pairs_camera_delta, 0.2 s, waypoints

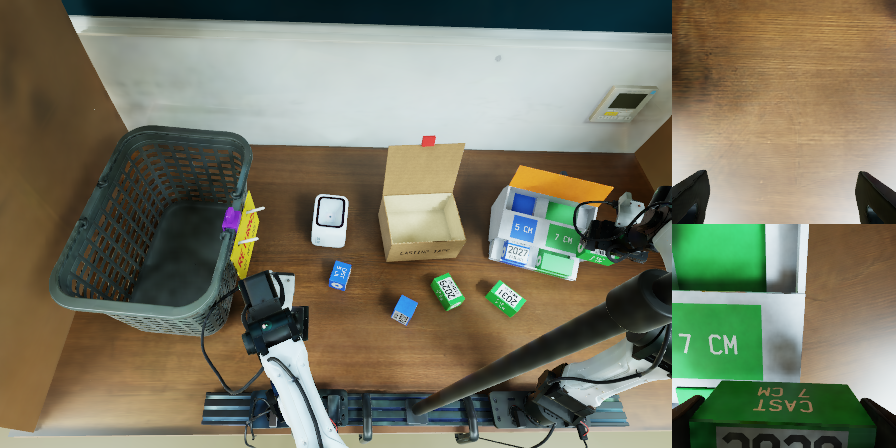R 623 47 938, 7 13 99, 97 23 -10, 77. L -118 205 856, -5 13 99, 100 0 5, 75. Camera 940, 4 -54 -84

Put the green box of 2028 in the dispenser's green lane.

R: position x=-15 y=-48 z=+18 rotation rx=+6.8 ry=+2.4 rz=+0.3 grip=-6 | L: position x=+0 y=+0 z=+0 rotation rx=+0.1 ry=+0.0 rz=-0.2 grip=+1
